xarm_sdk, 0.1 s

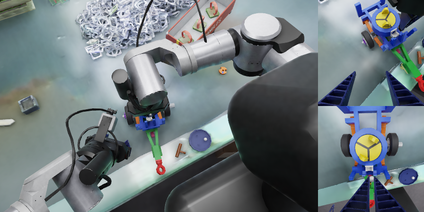R 335 52 150, 7 -2 -100, -26 -97 0, 11. L 312 185 153, 40 -41 -82, -71 -71 0, 65. Camera 92 151 918, 31 -17 -94, -48 -88 0
right.set_servo_cartesian([334.5, 52.0, 149.6, 179.8, -4.2, -14.9])
right.set_gripper_position(88)
left.set_servo_cartesian([312.1, 184.9, 152.7, 179.8, -34.9, -44.8])
left.set_gripper_position(532)

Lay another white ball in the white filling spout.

right.set_servo_cartesian([337.6, 55.0, 141.3, 179.9, -4.6, -14.9])
right.set_gripper_position(0)
left.set_servo_cartesian([312.3, 184.9, 152.8, 179.9, -35.0, -44.9])
